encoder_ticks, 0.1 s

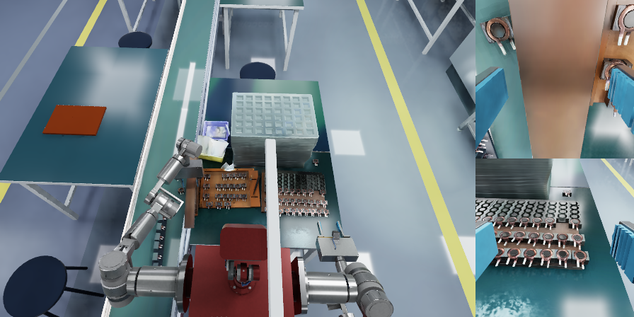R joints 47 -93 80 124 -34 -12 -154, 288 -382 176, 94 2 -34, 2 -100 1, 74. L joints -149 -100 122 -35 -26 98 -33, 496 258 107, -14 -1 -99, 10 -100 0, 67. Camera -107 18 1342, 53 1 -85, 3 -100 1
2579,988,2957,3455,1659,1911,293,74,355,907,3438,1649,1748,3167,1678,67

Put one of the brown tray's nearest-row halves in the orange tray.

2580,992,2961,3454,1662,1913,295,74,352,913,3435,1622,1743,3193,1672,65
